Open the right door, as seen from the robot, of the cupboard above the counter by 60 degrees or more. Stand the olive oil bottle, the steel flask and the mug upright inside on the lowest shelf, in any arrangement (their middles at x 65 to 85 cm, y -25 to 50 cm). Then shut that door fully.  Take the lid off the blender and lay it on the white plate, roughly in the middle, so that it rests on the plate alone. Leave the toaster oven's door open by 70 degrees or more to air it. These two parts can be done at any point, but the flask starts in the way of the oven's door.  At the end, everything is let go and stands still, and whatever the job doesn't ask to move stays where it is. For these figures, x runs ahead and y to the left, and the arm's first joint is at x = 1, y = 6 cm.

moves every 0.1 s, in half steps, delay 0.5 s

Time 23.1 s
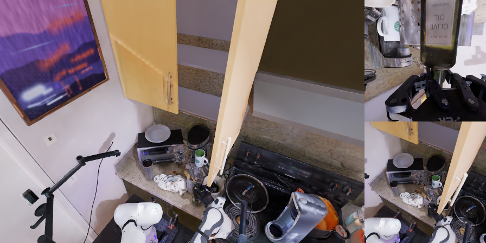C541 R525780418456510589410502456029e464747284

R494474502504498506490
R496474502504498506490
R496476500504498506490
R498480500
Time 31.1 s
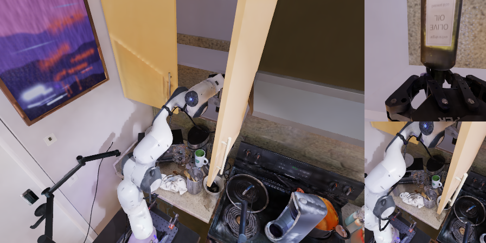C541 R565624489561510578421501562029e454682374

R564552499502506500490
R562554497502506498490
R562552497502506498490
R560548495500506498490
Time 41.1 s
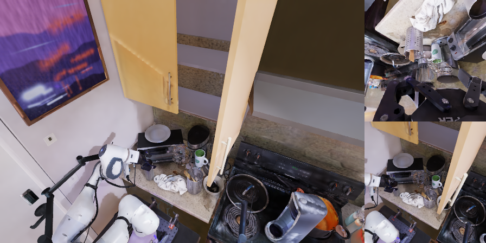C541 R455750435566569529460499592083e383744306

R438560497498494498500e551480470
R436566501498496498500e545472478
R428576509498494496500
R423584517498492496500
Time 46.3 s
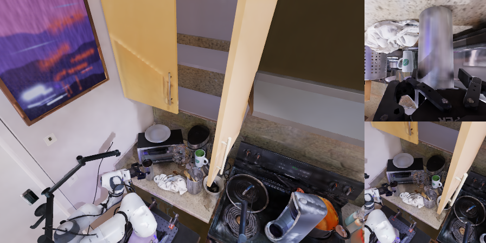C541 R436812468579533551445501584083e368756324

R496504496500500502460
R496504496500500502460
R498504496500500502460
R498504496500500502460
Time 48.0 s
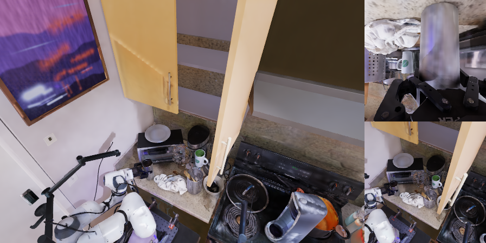C541 R438813470579533552445500584076e366755328

R512452495494502494490
R512468495494502494490
R512474497496502492490
R510474498496502492490
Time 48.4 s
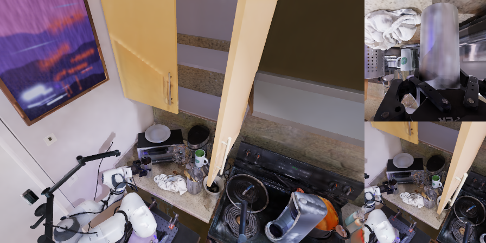C541 R437805471577535553445497583076e368752326

R508474500496502492490
R508476500496502494490
R504480502
R502488502
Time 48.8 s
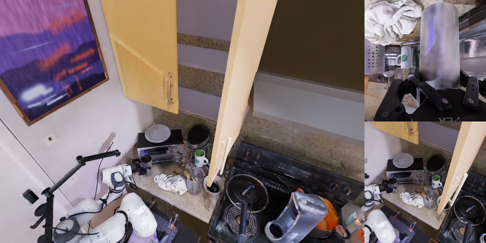C541 R437801470577536553445497583076e369749324

R500494502
hold
R500498502
R500498504
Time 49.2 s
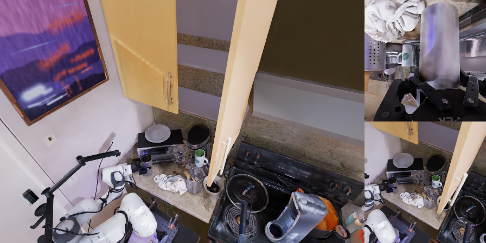C541 R438799470578536551445500584076e369748324

hold
hold
hold
hold
hold
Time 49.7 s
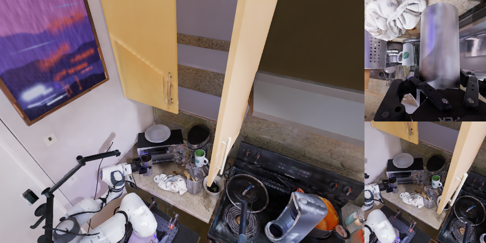C541 R438798469578535551445501584076e369748324

hold
hold
hold
hold
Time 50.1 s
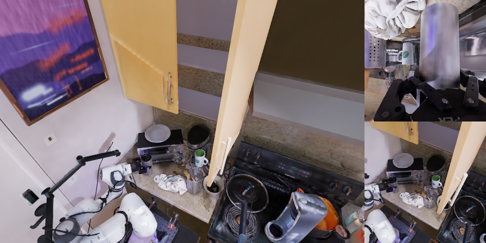C541 R438797470579534551445500584076e369749324

hold
R499486484502504500490
R496472466
R487440433502510500490
R480414403502512500490
R477396381502512500490
R480392371500512500490
R493388380500510500490
R505386392498510498490e604496405
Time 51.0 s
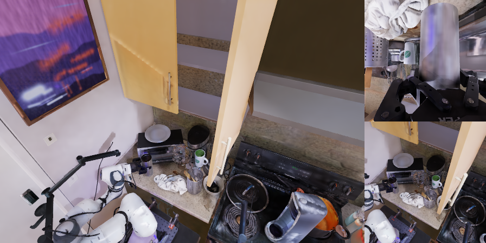C541 R438795467581534548448501586076e372750319

R522376413498508498490e585492430
R533372429496506498490
R546370450
R556366466e537478480
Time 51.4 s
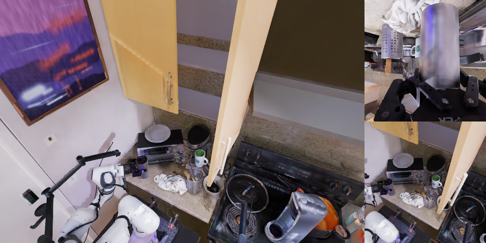C541 R434782452584534543455499589076e382750306

R569364483496498498490e526468491
R574370495494494498490
R582382512494490500490
R585386530494486500490e499440516
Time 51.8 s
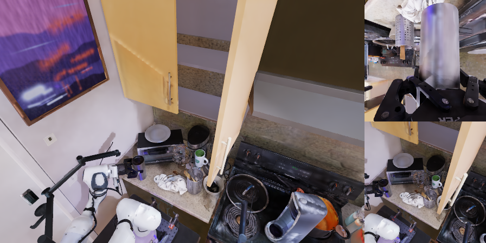C541 R434763439586534539459498591076e395750295

R594386544494484498490e489428530
R600390553492482498490
R599398561492482500490
R599400567490482502490
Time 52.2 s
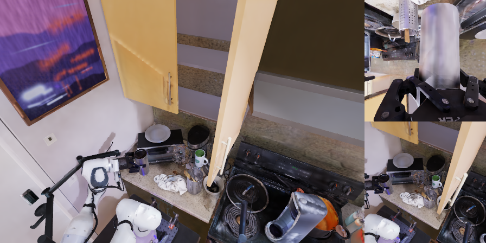C541 R443742435586533540459498591076e398747293

R599402571490482502490
R601400575490482502490
R601402579490482502490
R602402581490480504490
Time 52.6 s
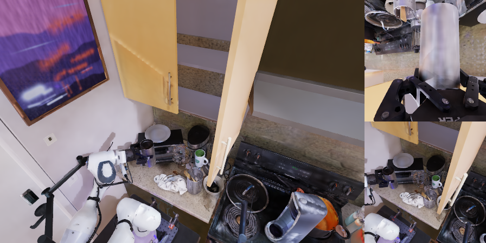C541 R455722439583531546452497588076e397741295

R604402585490480504490
R606402587490480504490
R606402589490480504490
R608404591492480504490
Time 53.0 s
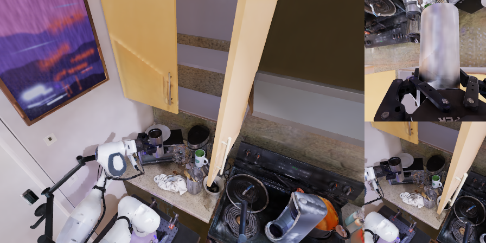C541 R468704444580530552446497584076e394730302

R610404593492480502490
R612404595492478502490
R610406597492478502490
R606408601492476504490
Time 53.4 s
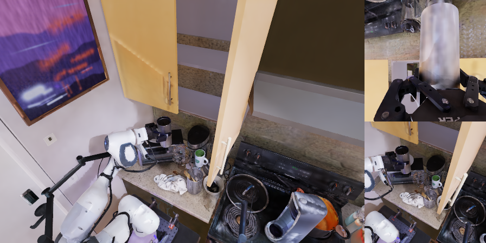C541 R481686450575531558439498579076e398715310

R603422611492478504490
R601436619492478504490
R594464626492482504490
R590486630494486504490
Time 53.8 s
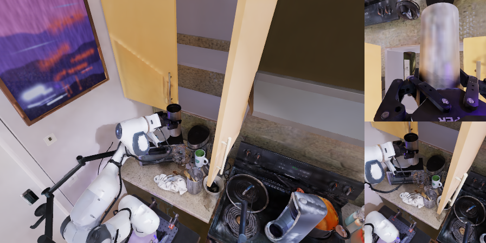C541 R495668456571531563434499575076e408701317

R575502621494488504490
R570518623494490504490
R568526623496492504490
R565532621496492504490
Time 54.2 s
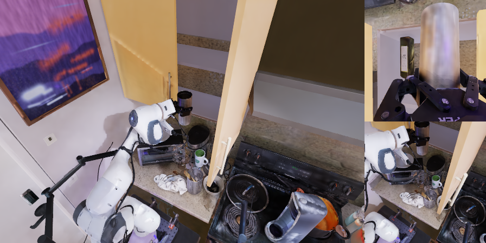C541 R509653463566531568428500570076e422691326

R568536623496492502490
R570538625496492502490
R569538621496492502490
R568540623496494502490
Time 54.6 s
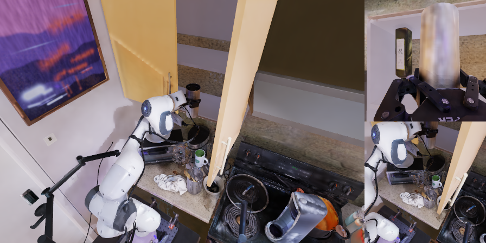C541 R521648474564532570427500568076e431684338

R570540627496494502490
R566540623496494502490
R568542625496494502490
R570542627498494502490
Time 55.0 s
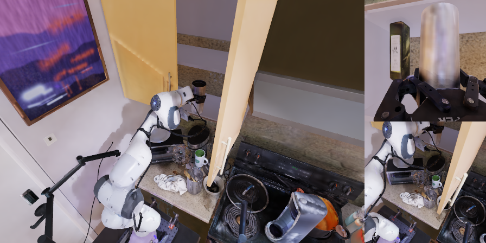C541 R529649483564532570426500568076e437682346

R566542623498494500490
R566544623498494500490
R563544619496494500490
R553542607496494500490
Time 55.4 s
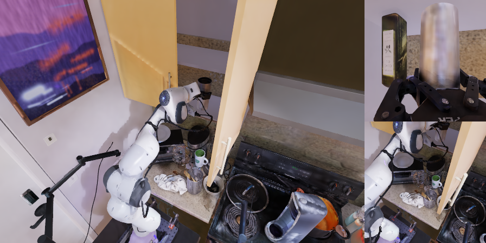C541 R537650493564533570426500568076e443680357

R548544598496494500490
R542548588496494500490
R535548576496496502490
R527558563
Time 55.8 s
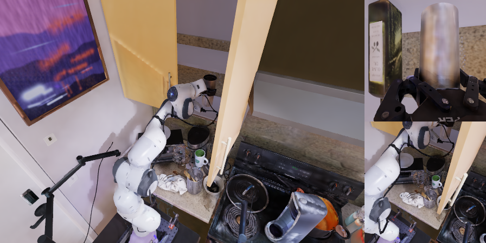C541 R547651504563533570426499567076e449681369

R522564555
R518570549496496502490
R514568547
R514568543
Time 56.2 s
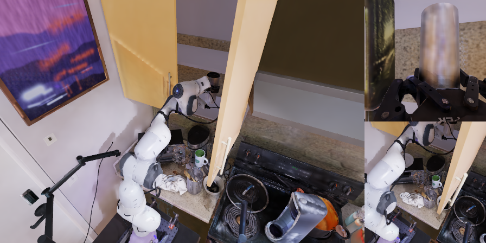C541 R551651511563532571425499567076e453683377

R512572541
R510578539
R508576538496496502490
R506572536496496502490
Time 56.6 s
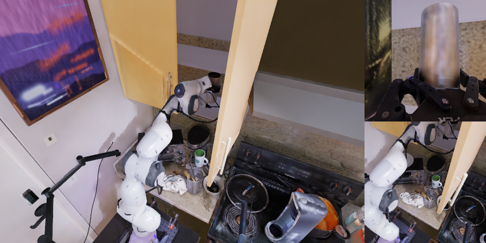C541 R553652513563532571425500567076e455684379

R506568534
R506564534
R507562532
R507562532
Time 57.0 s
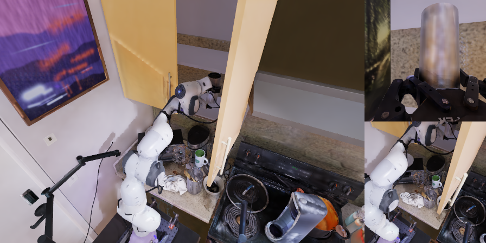C541 R553654514563532571425500567076e455684380

R505554530
R503536524
R499516514
R498508504
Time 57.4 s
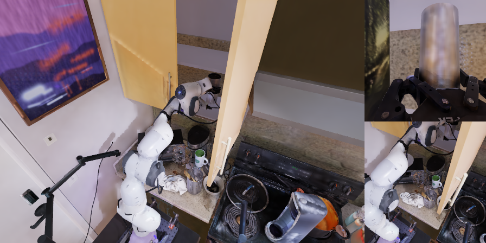C541 R554655514563532571425500566076e455684380

R498508502
R498508502
R498508502
R498508502
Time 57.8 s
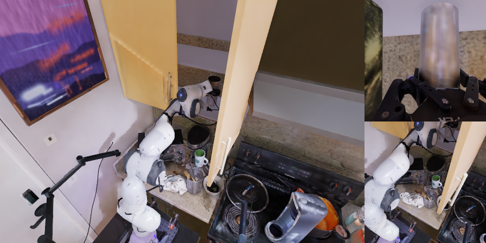C541 R554661518562532572424500565076e456684382

R498508502
R500508502
R500508502
R500508500
R500508500
R500508500
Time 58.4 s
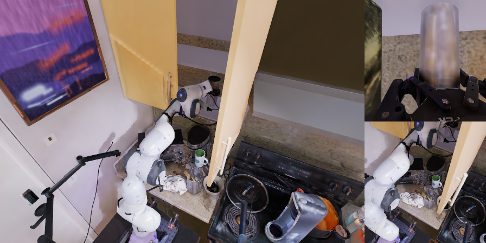C541 R554661518562532572424501565076e456684382

R500508500
R500508500498500502514
R500508500498500502508
R502508502498500502508
hold
R502484496
